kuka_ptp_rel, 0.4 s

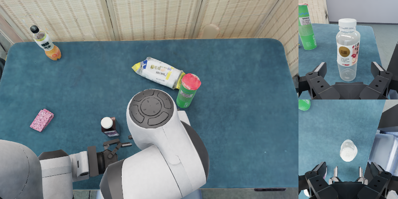R joints 15 -28 20 -151 11 124 59, 311 -25 258, 0 0 -100, -98 -22 0, 85. L joints -33 9 33 -167 -101 104 129, 295 49 108, 20 -93 -31, -98 -21 0, 85. Camera 202 -26 875, 39 1 -92, 0 -100 -2

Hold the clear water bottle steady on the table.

R: PTP_REL {A1 0.26, A2 -0.05, A3 -0.22, A4 -0.14, A5 -0.08, A6 0.04, A7 0.09}
L: PTP_REL {A1 -0.99, A2 0.24, A3 0.91, A4 0.07, A5 -0.10, A6 -0.24, A7 -0.04}
